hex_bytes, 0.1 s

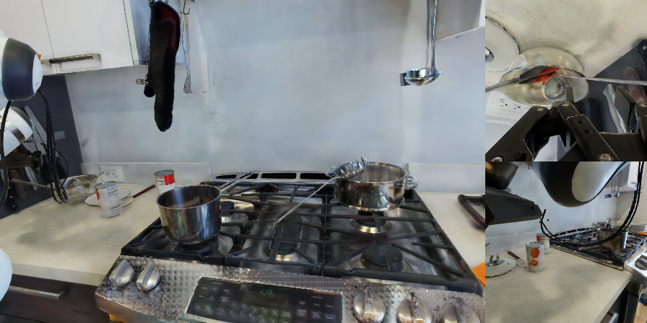R -768 250 1019, -15 77 62, -98 -1 -22, 46. Camera 428, -2 26 97, 100 8 0

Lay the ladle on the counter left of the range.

80080080080080080079B
